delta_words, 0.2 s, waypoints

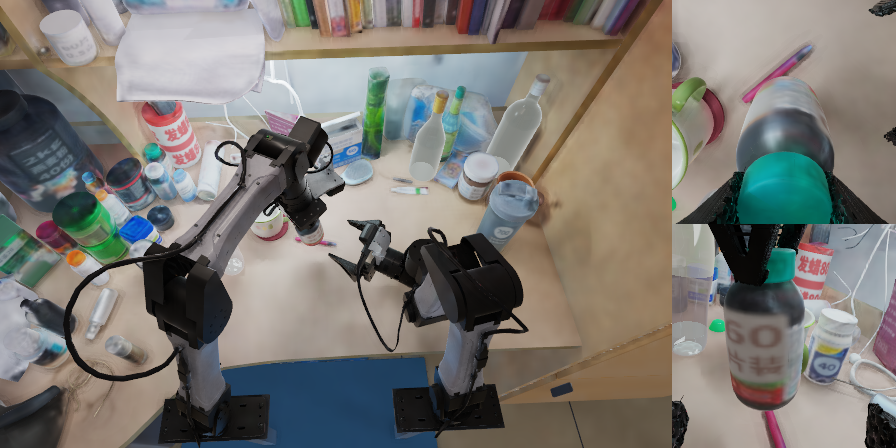R 8 774 416, -87 4 49, 48 -17 86, 84. L -72 719 438, 9 99 13, 65 4 -76, 39. Camera 897, -1 86 51, 100 1 0

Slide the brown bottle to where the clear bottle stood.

R open 1 L right 14 down 2 away 9 cw 5 tipright 1 close 16
